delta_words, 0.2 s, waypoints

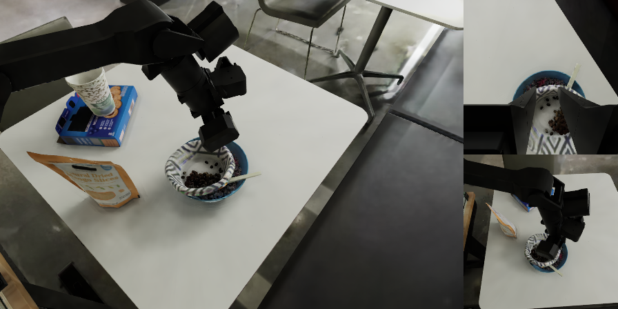R -15 415 355, 40 91 5, 29 -7 -95, 28. Camera 572, 0 82 57, 100 0 0

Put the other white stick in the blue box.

R right 38 down 21 near 45 tipaway 3 cw 11 tipleft 2 open 1
